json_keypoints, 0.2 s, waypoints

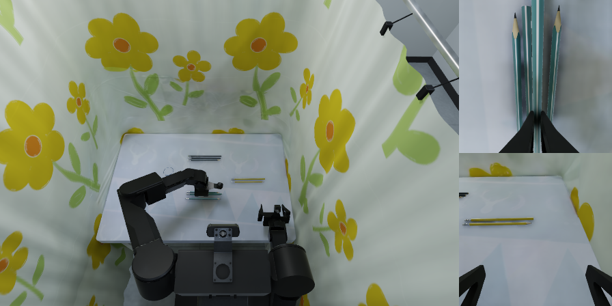R 330 -227 104, 94 0 -35, 0 -100 -1, 99. L 427 116 38, -1 -2 -100, -100 0 1, 6. Camera -105 -10 1269, 54 -1 -84, 0 -100 1
{"right": {"points": [218.0, -227.3, 146.3, 330.3, -167.4, 104.6, 330.2, -286.3, 103.0]}, "left": {"points": [427.9, 118.0, 158.1, 414.0, 115.9, 38.2, 440.1, 115.9, 38.0]}}

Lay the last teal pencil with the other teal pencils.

{"right": {"points": [218.1, -227.3, 146.2, 330.3, -167.3, 104.6, 330.3, -286.1, 102.7]}, "left": {"points": [431.2, 120.1, 154.4, 420.8, 119.7, 34.4, 440.8, 119.8, 34.3]}}
